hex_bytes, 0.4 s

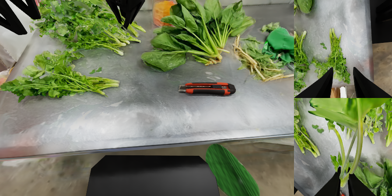R -55 188 324, -15 98 8, 50 1 87, 11. L -172 100 187, 16 99 -1, -10 0 -100, 35. Base. Camera 318, 0 86 50, 100 0 0

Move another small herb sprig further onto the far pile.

A03924898825888770E71800800800800800800A32800800800
